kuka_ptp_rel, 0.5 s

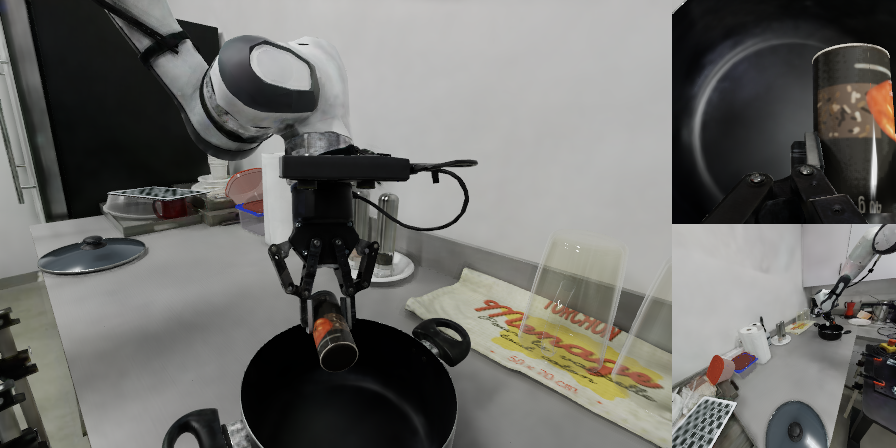R joints -6 30 -23 -113 -24 135 -68, 487 -355 167, -26 -39 -88, -86 51 3, 40. Camera 255 -595 391, 67 68 -30, 71 -70 3

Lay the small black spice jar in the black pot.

PTP_REL {A1 0.49, A2 10.01, A3 -1.91, A4 3.32, A5 -3.60, A6 4.14, A7 5.68}
GRIP(0.4)
